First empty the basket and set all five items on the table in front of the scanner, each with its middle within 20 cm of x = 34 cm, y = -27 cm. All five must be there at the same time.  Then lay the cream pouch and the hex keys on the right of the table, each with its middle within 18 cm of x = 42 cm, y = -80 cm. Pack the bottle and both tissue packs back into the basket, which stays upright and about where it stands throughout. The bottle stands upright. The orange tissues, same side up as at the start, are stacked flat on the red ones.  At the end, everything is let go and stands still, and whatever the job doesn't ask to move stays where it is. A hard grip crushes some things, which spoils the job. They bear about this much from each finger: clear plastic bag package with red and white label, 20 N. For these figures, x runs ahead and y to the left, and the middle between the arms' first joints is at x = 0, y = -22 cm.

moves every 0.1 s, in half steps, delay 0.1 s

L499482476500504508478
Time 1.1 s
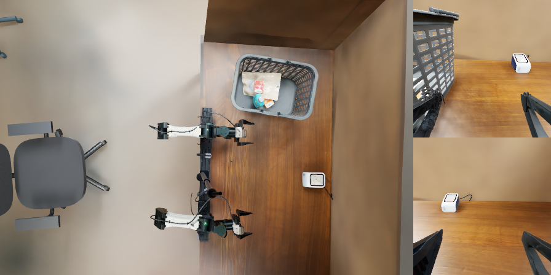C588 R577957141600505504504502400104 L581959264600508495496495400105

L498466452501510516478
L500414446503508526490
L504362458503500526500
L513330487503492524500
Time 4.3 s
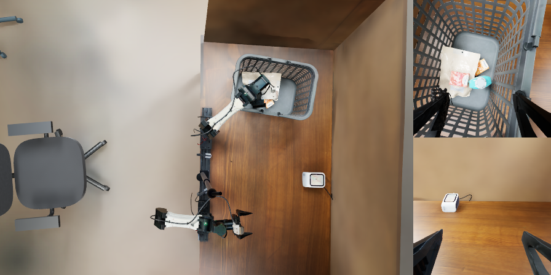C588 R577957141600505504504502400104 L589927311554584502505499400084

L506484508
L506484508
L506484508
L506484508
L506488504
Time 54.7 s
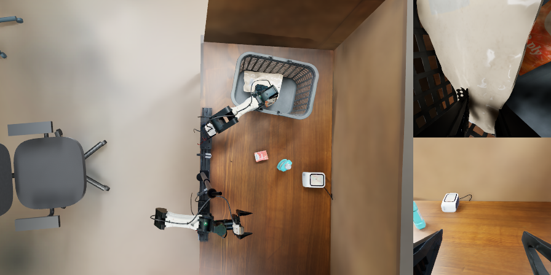C588 R577957141600505504504502400104 L594981331520587544481548414029

L510436536509500486500
L509446530507498488500
L509450528507498488500
L509450526507498488500
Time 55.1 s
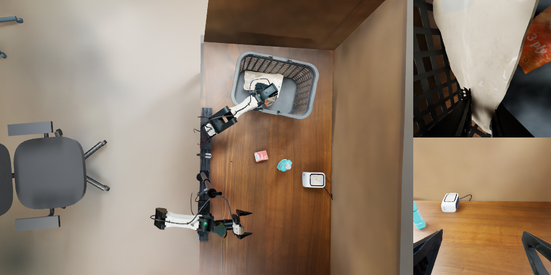C588 R577957141600505504504502400104 L594979333521587545482549415025

L509452524508500490500
L509452524508500490500
L507458520506500490500
L504472508504500494500
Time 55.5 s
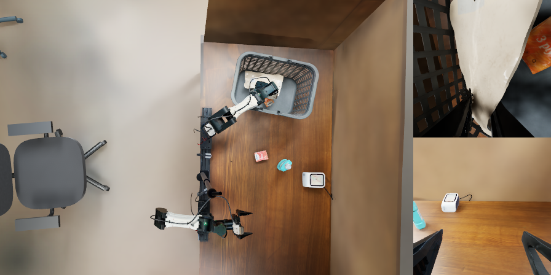C588 R577957141600505504504502400104 L595974336524585548485552416025

L502488500
hold
hold
L500500496498502500495
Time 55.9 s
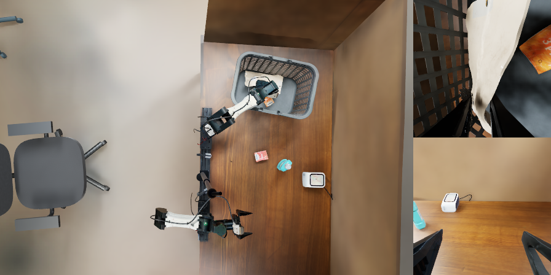C588 R577957141600505504504502400104 L595973336525584549486553416025

L500500496498502500495
L500498496500502498494
L502494496500500498494
L500496496500500498494
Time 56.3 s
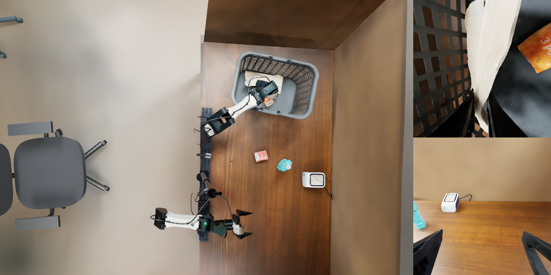C588 R577957141600505504504502400104 L595972336525584548485552416017

L500498494500500500494
L500498494500500500495
L500500496
hold
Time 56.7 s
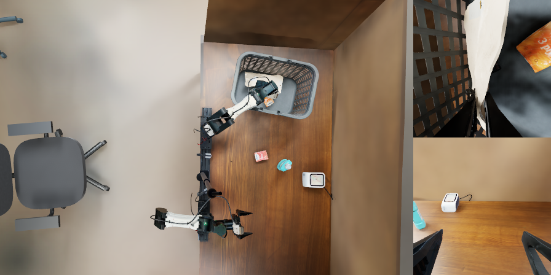C588 R577957141600505504504502400104 L595972335526584547484552416013

hold
L497478486
L495456476
L501410470496498496500
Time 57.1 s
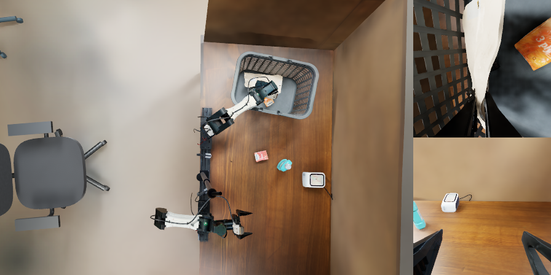C588 R577957141600505504504502400104 L593971334523586546483550415013

L515374467494500492500
L529354469493506486500
L536354464493512484500
L538366448495522486500
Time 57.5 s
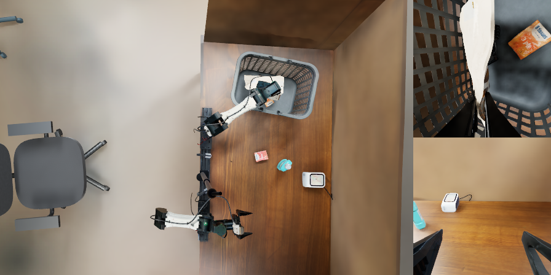C588 R577957141600505504504502400104 L593948329525587542482547414013

L537378434497528488500
L534396420504532490500
L532404416508534490500
L528414413512536491500
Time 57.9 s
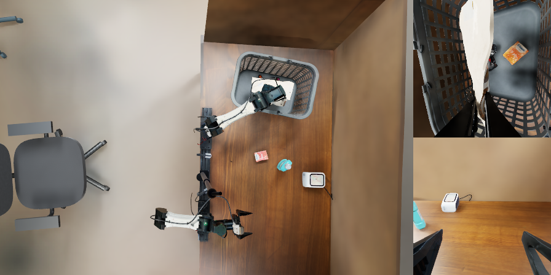C588 R577957141600505504504502400104 L597929319535585539474549416012

L524416413514536489500
L522424415516534491500
L520434417516532491500
L520448423516528493500
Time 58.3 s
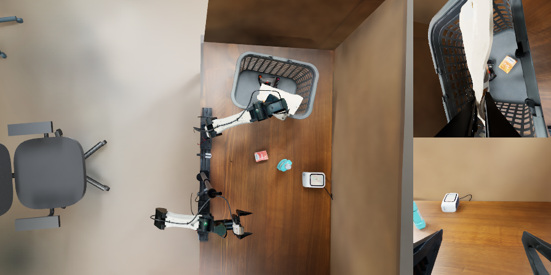C588 R577957141600505504504502400104 L602913302550580534461556427012

L521458427516526495500
L519460429518524495500
L516472449514518497500
L516480447514516497500
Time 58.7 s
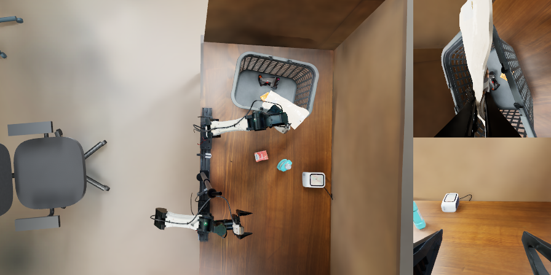C588 R577957141600505504504502400104 L604906290558575531454562436012

L519486441514518497500
L525486425514522497500
L518490451512514497500
L520494451512512497500
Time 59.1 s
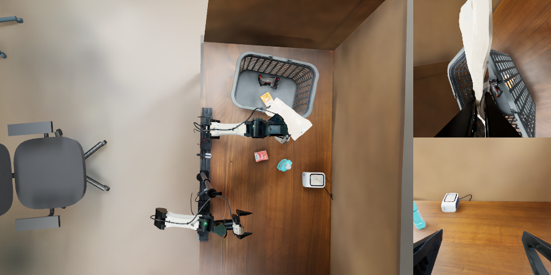C588 R577957141600505504504502400104 L607902277565571527449567446012

L523500441512514499500
L528498423512518497500
L532502418510518496500
L534510418510516498500
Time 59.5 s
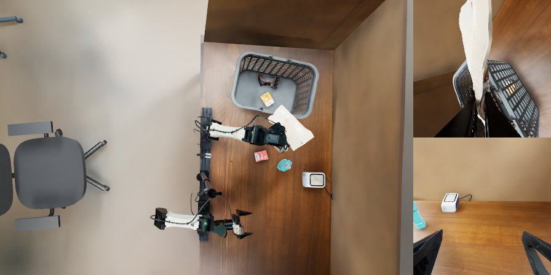C588 R577957141600505504504502400104 L608899266570568522445571456012

L534514418510516498500
L534520416510514498500
L532524414508512498500
L530530415508512500500
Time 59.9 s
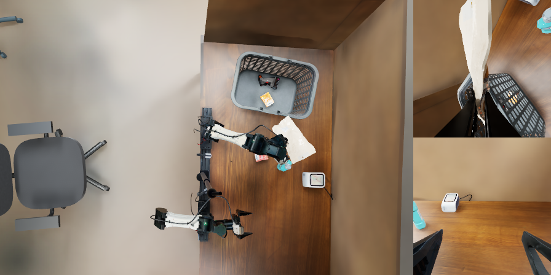C588 R577957141600505504504502400104 L611899253574565516443574463012

L532540414508512502500
L532546414506510504500
L528552415506510506500
L528558413506510506500
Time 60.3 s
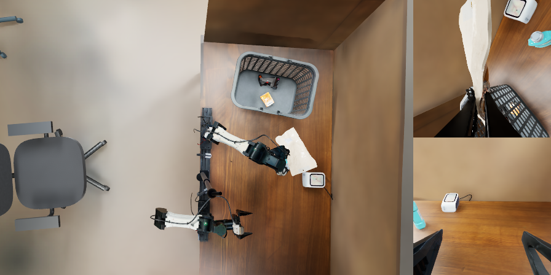C588 R577957141600505504504502400104 L613901238577563509441575470012

L528560411506510504500
L524564413508510506500
L524570413508510506500
L524572411508510506500
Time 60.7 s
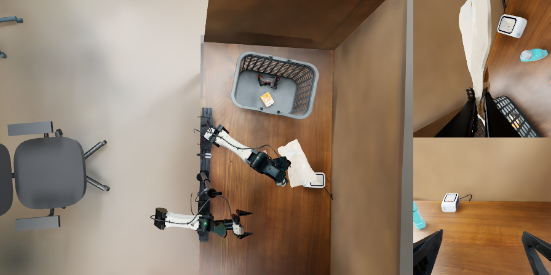C588 R577957141600505504504502400104 L616904224579562501441576475012

L522574413508510506500
L520576413508510508500
L518578411508510508500
L516578411508510506500
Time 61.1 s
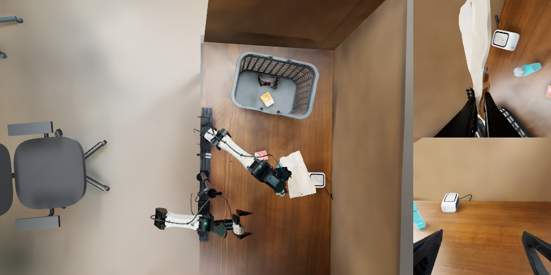C588 R577957141600505504504502400104 L618909212579562496439576479012

L516576411506508504500
L514580413508508506500
L514584415508508506500
L512586413508508506500
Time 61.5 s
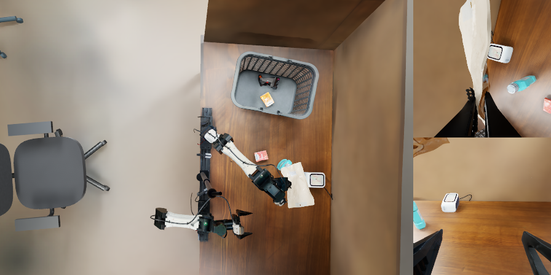C588 R577957141600505504504502400104 L619915199578561490438577483012

L510584415506508504500
L508584418506508504500
L506594422508508506500
L503604426510508508500
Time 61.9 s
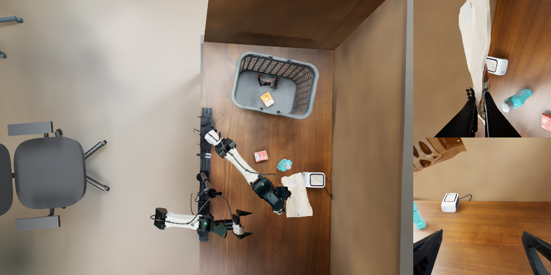C588 R577957141600505504504502400104 L621922186578560485438577486012

L501610426510508508500
L495622438510506510500
L492632448513504511500
L488636457513502513500
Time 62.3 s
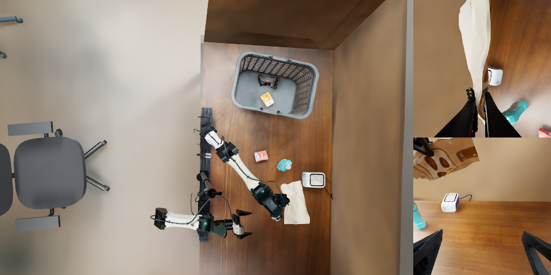C588 R577957141600505504504502400104 L621933175577561481437577490012

L488638466513500513500
L489640476513500511500
L487642483515498511500
L488644491516500507500
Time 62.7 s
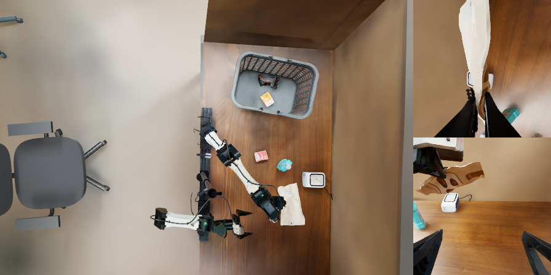C588 R577957141600505504504502400104 L620945171575564482434575491012

L486644495518502505500
L484644505520502503500
L482642511526508495500
L477642517531512487500
